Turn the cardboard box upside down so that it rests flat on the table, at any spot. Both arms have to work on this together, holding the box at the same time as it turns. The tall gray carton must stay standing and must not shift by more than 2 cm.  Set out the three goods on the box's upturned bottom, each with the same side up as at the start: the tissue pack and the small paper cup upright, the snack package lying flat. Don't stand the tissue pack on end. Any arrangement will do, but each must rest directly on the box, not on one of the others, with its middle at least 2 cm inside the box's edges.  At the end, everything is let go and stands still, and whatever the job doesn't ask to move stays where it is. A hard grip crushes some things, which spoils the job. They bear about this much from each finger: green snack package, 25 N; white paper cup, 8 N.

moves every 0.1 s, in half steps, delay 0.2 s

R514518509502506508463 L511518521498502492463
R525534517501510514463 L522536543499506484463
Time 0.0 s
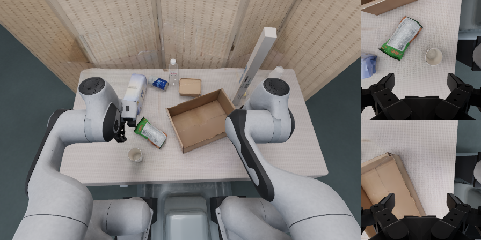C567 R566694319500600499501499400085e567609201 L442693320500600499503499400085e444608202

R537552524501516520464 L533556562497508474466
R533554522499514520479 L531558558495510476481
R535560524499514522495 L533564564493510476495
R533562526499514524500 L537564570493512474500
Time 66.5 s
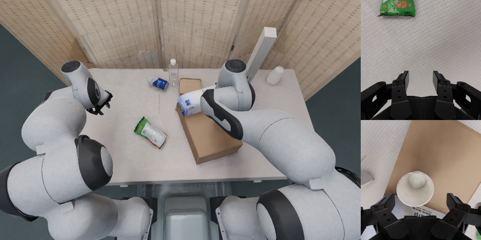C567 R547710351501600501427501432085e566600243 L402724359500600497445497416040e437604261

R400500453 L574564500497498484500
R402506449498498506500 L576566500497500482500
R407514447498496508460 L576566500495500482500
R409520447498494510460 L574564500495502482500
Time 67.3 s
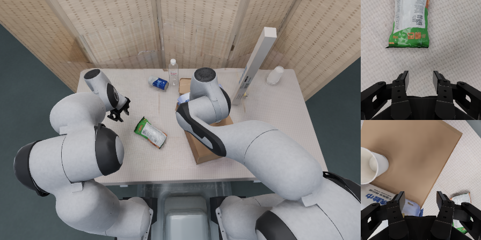C567 R520709340499600500430500428048e563600238 L424741356514598487447496415040e440608272

R414558460499492514500 L542534508506502494500
R416566462499492514500 L524520505506502494500
R418572466499492514500 L510508502506500494500
R421582470497492514500 L504502502506500494500
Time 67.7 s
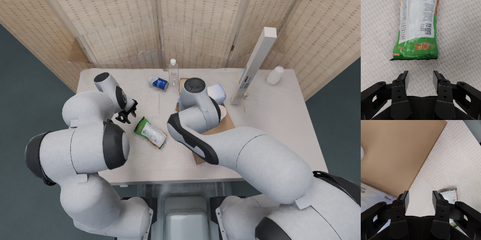C567 R507714334494600501434497425039e562600238 L431748357515598486446496416040e442611276

R425588472497492514500 L504500502506500494500
R429592474497490514500 L504500502506500494500
R435596477497490512500 L502500500506502496500
R445594479499490512500
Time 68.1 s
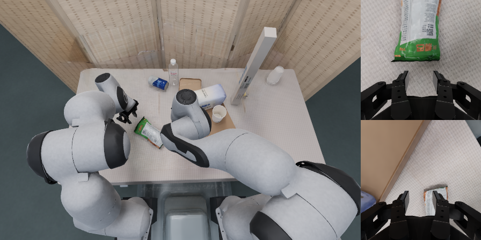C567 R497723329489599502438495422039e559601243 L432749357516598486446497416040e443611277

R453586484499490512500 L500498496
R463576488499490512500 L500496496
R472564491498490510500 L500494498
R478554493498492508500 L502494498
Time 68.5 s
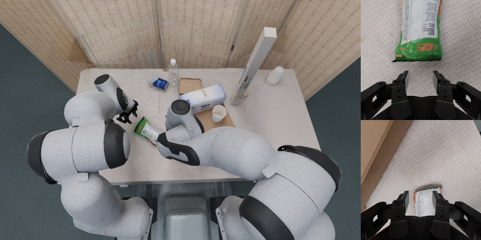C567 R489735326485599502441493420039e555603252 L432749357517598488446499416040e443611277

R482544495500492508500 L502494498
R482538495500494508500 L504494498
R482534495500494508500 L504494498
R484532495500494506500 L502496498
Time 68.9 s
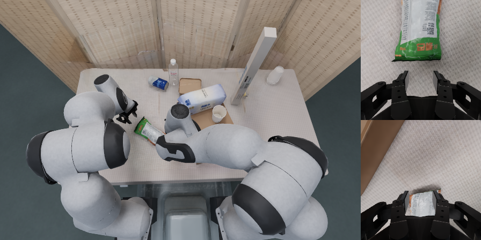C567 R487741326483599501443491418039e552604257 L432749357517598488445499416040e442611277

R486532495500494506500
R486532495500494506500
R486528495500496506500
R488524495500496506500
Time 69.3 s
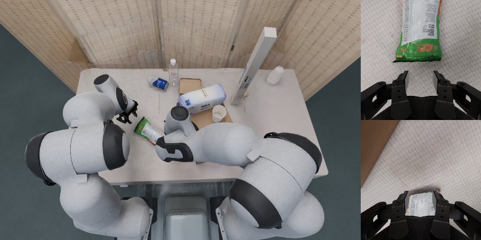C567 R486744325482598501444491417039e551605260 L432748357517598489445500416040e442611276

R490518496500496506500
R492516498498496504500
R494514498
R494512498
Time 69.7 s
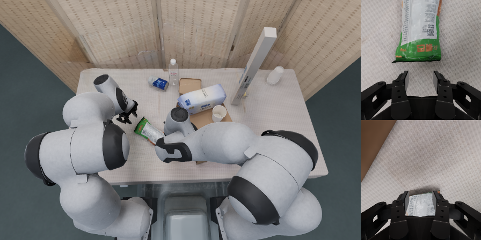C567 R485746325482598501445491417039e550606261 L432748357517598489445500416040e442610276

R494512500
R494508500
R496506502
R498502504
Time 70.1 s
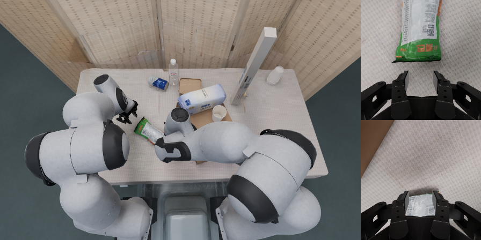C567 R484747324481598500446490417039e550606262 L432748357517598489445500416040e442610276

R500498506
R500496506
R502496504
hold
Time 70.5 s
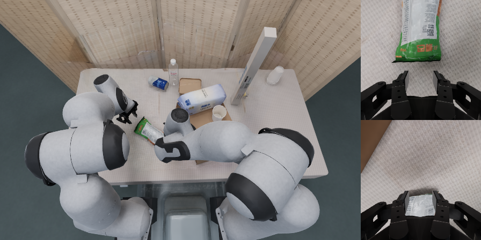C567 R484748324480598500446489416039e549607263 L432748357517598489445500416040e442610276

hold
hold
hold
hold
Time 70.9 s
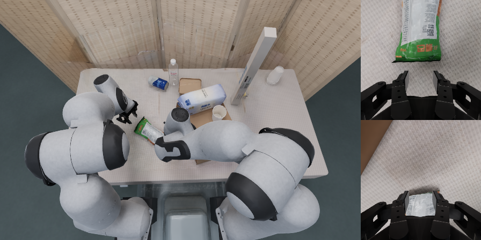C567 R484747325480598500446489416039e550607263 L432748357517598489445500416040e442611276

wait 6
R500526500 L500528502
R500552500 L500554502
R498578500502502500500 L500580504
R498598502 L500600504
R496586504 L500588502
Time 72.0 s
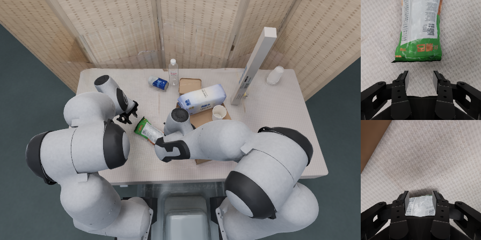C567 R484750324480598499446489417039e549608265 L432751357517598489446500416040e442611278

R494566506 L500566502
R485536515 L508538502
R477514523 L514516505
R469504528506498500500 L522504499
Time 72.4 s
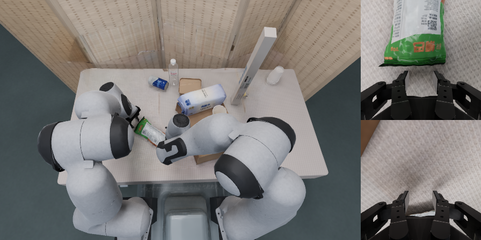C567 R485761323480598499445487418039e545612274 L432762355516598488446498416040e443616284

R463502528 L528502493
R463504526 L533502486
R463508524 L535502480
R469506520 L531498480
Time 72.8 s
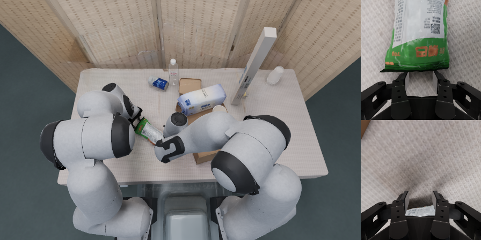C567 R481761326479598500446488417039e544614276 L435763355517598488445499416040e444616285

R473504519 L529494479
R475486519 L527476479
R477470517 L527460479
R477438517 L527430479
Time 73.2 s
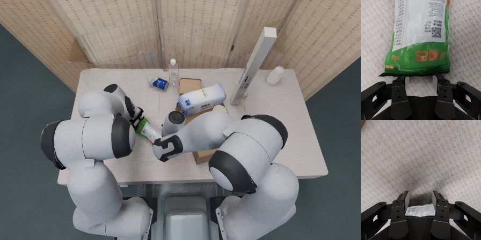C567 R480762327480598499447488416039e543614276 L435764355516598489445500417040e444616285

R479408517506504500500 L525402475
R481414515506504500500 L525414471494500498500
R485432513506504500500 L526438467494500498500
R487458511506506500500 L528466463492500498500
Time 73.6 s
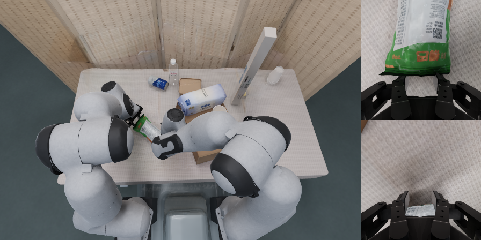C567 R479757328480598497447487416039e544613274 L435757357516598491445502417040e443614281

R488478509506506500500 L528488461490500500500
R488488509506508500500 L528498461490500500500
R487488511506508500500 L528498463490500500500
R485486513506508500500 L526498465490500500500
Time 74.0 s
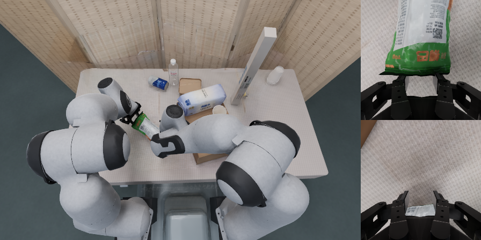C567 R479752328480598497448487416039e546610269 L435751357517598492445503416040e443611277

R485486513506506500500 L526496467490500500500
R485486515508506500500 L526496467490500500500
R502450498508506500500 L543462450492498500500
R521416483508504500500 L561426433492498500500
R549384474508498502500 L584396416492490500500
R543396482508498502500 L576406422492490498500
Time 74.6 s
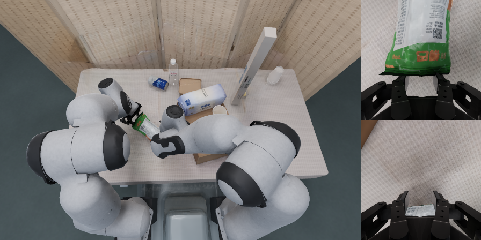C567 R480751327481598497448487416039e547609268 L436751356517598491445502416040e443610275

R557388483510490504500 L584402412494484496500
R571394486510486504500 L597408407492482496500
R589396486508480504500 L613410402492478498500
R568420495508486504500 L596434417492484498500
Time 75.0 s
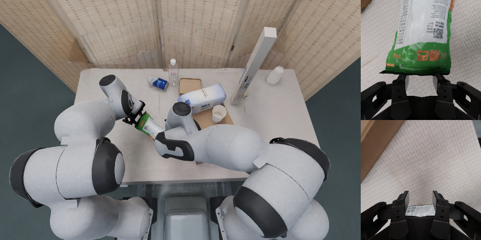C567 R488738323481598496451487414039e554603254 L444738351517598492450502413040e442604262

R564432499510488504500 L596446425494486498500
R560442501510490504500 L594458429494486498500
R564448501508488504500 L598462427492484500500
R574450504508488504500 L608466429492484500500
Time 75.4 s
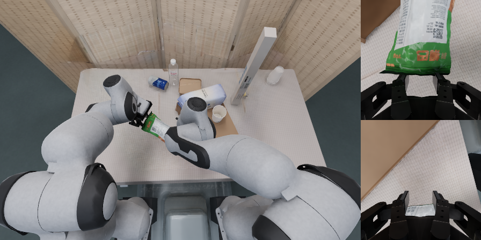C567 R501728321482598494460487409039e561601240 L455728345519598494458502409040e442601249

R578452506508488504500 L616466432494484500500
R580454508508488504500 L617470434494484498500
R582460510510486502500 L619476434494482498500
R582464510510486500500 L621482434494482498500
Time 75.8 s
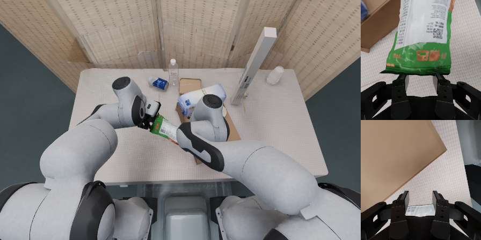C567 R514724320481598492467486407039e565601232 L466723340519598495466502406040e442600242

R584470510510486500500 L623486436494482496500
R584478510508486500500 L627494440496482494500
R583484512508486500500 L629498444496482494500
R581490512508486500500 L629502446496480494500
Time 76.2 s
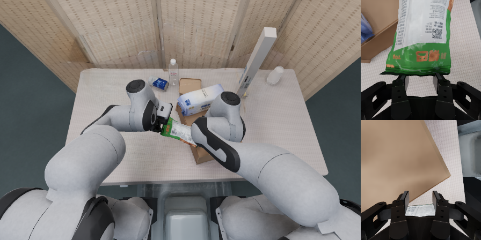C567 R529722320481598491476486404039e569601226 L479721335518598495474500404040e443600238

R580496512506486500500 L629508448498480494500
R578502512506486500500 L629514452498482494500
R576508512506486500500 L628518454498482494500
R574518512504484500500 L628528458496482496500
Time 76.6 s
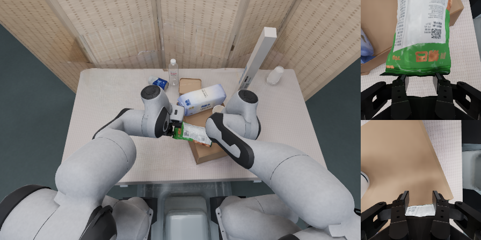C567 R544722321481598490484487402039e570601224 L493721331519598497483501401040e445600237

R567524513504486500500 L624536464496484496500
R557530515502486500500 L616540472494484496500
R535526514502490498500 L593534479494488496500
R523530517502492498500 L581534484494490496500
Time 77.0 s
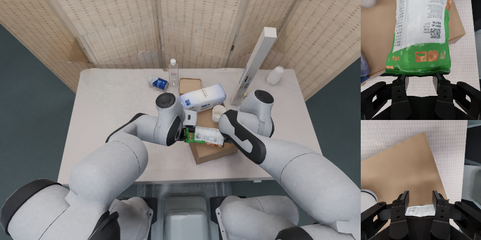C567 R558724322481598490492489401039e571601225 L506724326519598500491502400040e447600238

R513530519502492496500 L573532490496492496500
R511530521502494496500 L569530491496492494500
R509528518502494496500 L569528491498492494500
R505524516502494496500 L564522493498494494500
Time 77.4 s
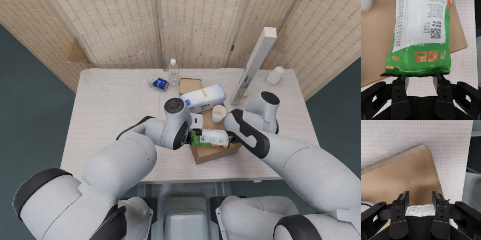C567 R563728322481598490497489401039e572601229 L511729324519598500496500400040e450601242

R501522516 L558518493498496494500
R495520514 L554518495498498494500
R493522512 L550518495
R491524512 L548520494
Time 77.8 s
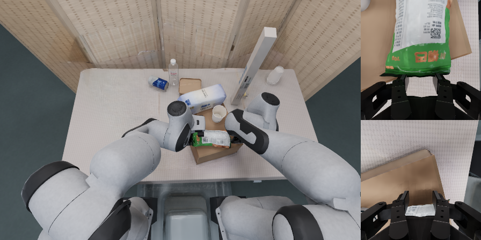C567 R566731323481598489499489401039e572601233 L513732324519598500498500400040e452601245

R490522509 L548516494
R490518509 L546512494
R488512509 L544506494
R486508509 L544504494
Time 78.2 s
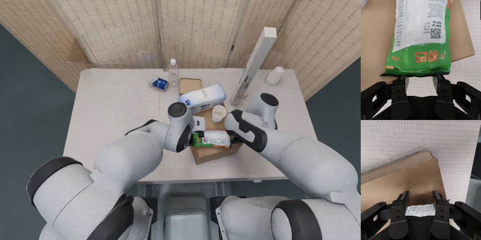C567 R566733323482598489500489401039e572600235 L514735324519598500499500400040e453602247

R486506509 L544504494
R486506509 L544504494
R486506509 L544504494
R486506509 L544504494
R486506509 L544504494
R512504509 L518500493
R538500510 L492496494
R544460510 L484456493
R546418508 L476414493
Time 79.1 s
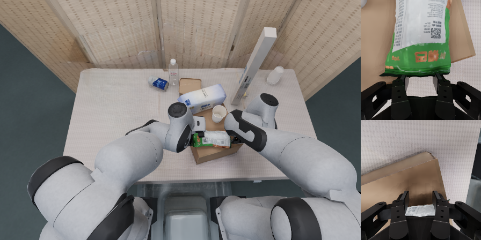C567 R567733323482598489500489401039e572600235 L514735324520598500500500400040e453602247

R548382496500500498540 L465374482498502498540
R551358485502500498540 L457348474500502498540
R558360469504502496540 L446350463502502500540
R562374459504502496532 L436366457504502500531
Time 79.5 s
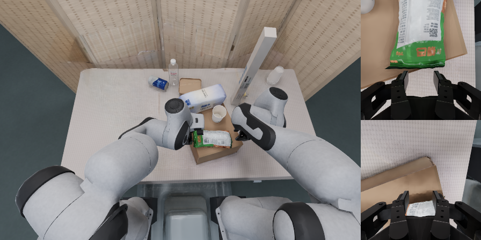C567 R572724325481597488500488401046e572601230 L512726324521598498500498400048e449601240

R548420466504502494519 L448414463504500502519
R531460476502502494506 L459456472502500502507
R519492487 L473490481
R512506491 L481504487
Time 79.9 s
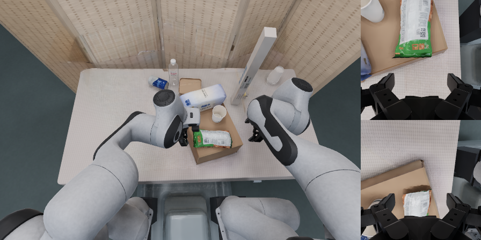C567 R579706321480598490499490401085e572603216 L507707320523597500499500400085e441601223

R512510493498500494500 L484506491
R512510493498500494500 L486502495
R510508495 L490500496
R504506496 L494498496
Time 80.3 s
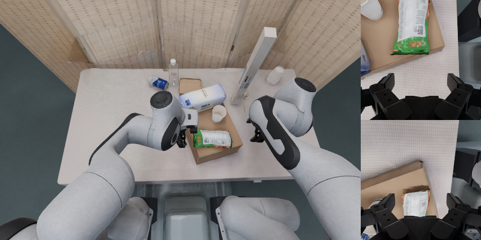C567 R580705320481598490500490400085e572604214 L505707319522598500499500400085e440602220

L498498496
L500498496
R496500504 L502496496
R496498504 L502496496
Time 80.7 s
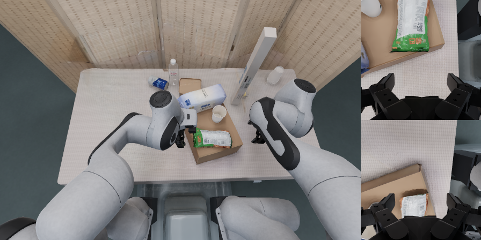C567 R581706319483598489500489401085e572604214 L504707318521598499499499400085e440602220

R498498504 L502496496
L502498498
hold
hold
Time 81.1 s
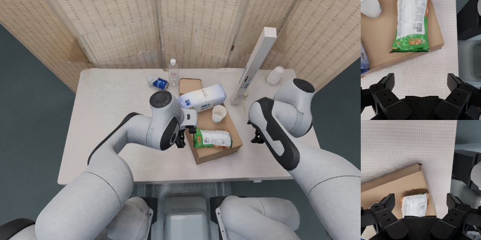C567 R581706320483598489499489401085e573604214 L504707318521598499499499400085e440602220

hold
hold
hold
hold
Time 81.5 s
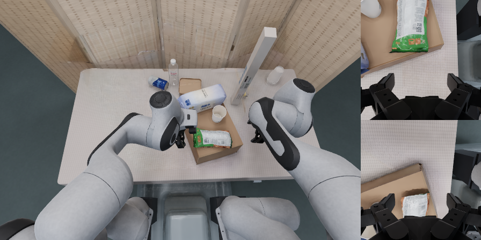C567 R581706320483598490499489401085e573604214 L504707318521598499499499400085e439602220

hold
hold
hold
hold
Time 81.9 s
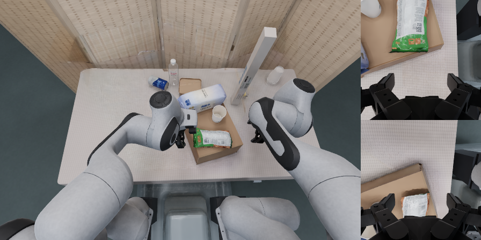C567 R581706320483598490499489401085e573604214 L504707318521598499499499400085e439602220

hold
hold
hold
hold
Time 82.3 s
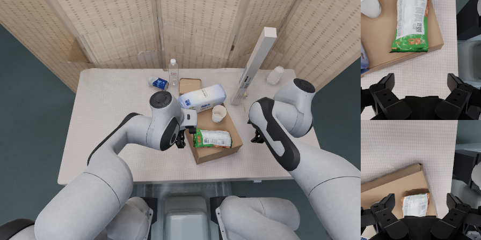C567 R581705320483598490499490401085e573604214 L504707318521598499499499400085e439602220

hold
hold
hold
hold
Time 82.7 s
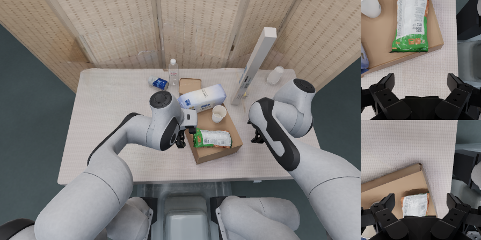C567 R581705320483598490499490401085e573604214 L504707318521598499499499400085e439602220

done
